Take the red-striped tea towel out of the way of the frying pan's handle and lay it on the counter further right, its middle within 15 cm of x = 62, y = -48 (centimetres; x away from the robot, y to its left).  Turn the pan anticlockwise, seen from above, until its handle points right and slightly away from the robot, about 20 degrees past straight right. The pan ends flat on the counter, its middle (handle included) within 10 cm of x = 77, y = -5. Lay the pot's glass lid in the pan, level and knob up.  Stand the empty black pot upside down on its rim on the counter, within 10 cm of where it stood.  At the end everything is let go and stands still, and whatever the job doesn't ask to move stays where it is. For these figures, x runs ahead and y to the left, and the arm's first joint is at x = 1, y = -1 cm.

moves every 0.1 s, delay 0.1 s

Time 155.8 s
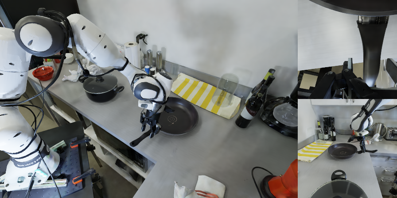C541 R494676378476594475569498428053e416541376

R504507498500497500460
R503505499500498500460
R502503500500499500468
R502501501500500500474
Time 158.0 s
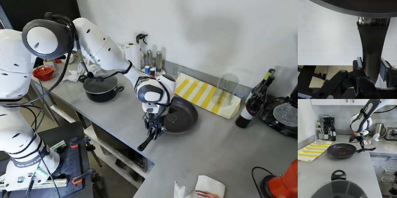C541 R503677373481594473582500443026e420545377

R550500471498474499490
R551500474498474500490
R552500479498474500490
R554500483499473500490
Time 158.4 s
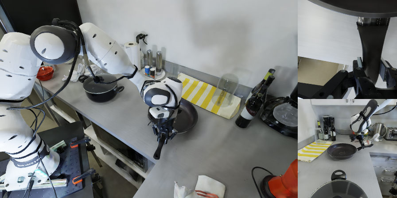C541 R516677365490594468594499467026e425549376

R555500487499473500490
R556500490499473500490
R557500495499473500490
R557500498499473499490
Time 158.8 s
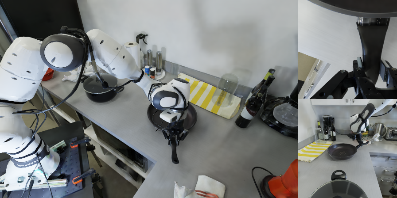C541 R531677362498594467600499493026e430554374

R500500500500500500490
R500500500500500500490
R489499499500505500490
R490499499500505500490
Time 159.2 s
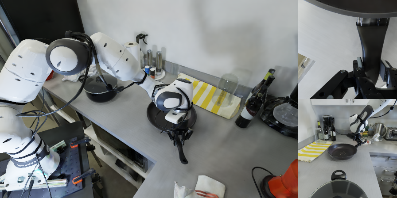C541 R536678362502594467600499503026e432557374

R490499499500505500490
R491498499500504500529
R492497499500504500529
R499495500500500500529
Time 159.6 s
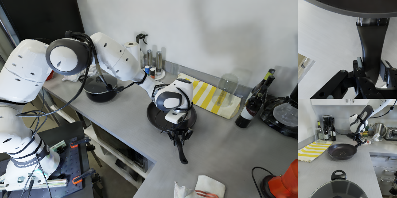C541 R536678362502594467600499503026e432557374

R508493500500495500520
R522492502499488500511
R536491503499481500500
R546493504499476500500
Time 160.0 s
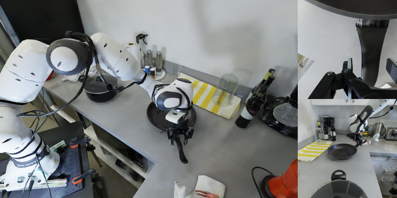C541 R537678363503594467600499507055e433558374

R553495504499474500500
R556496507499473499500
R558496510499473499500
R557496515499472499500
